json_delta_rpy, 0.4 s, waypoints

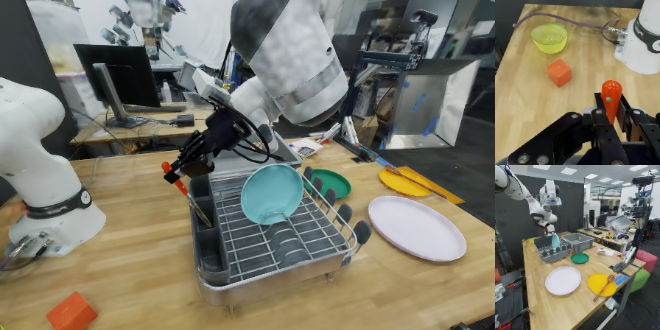R 521 628 270, -2 81 -58, 100 3 1, 17. Camera 180 578 496, 80 -24 -54, -28 -96 2

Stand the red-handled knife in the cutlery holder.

{"arm": {"position": {"x": -3.6, "y": -6.9, "z": -27.7}, "rotation": {"roll": 1.4, "pitch": -0.7, "yaw": 0.2}, "grip": 0.00}}
